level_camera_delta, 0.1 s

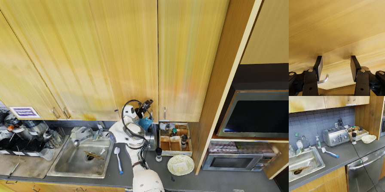R -7 602 688, 56 12 82, 39 -91 -14, 49. Camera 1286, -4 61 79, 100 7 0

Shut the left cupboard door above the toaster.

R498491518504500501501
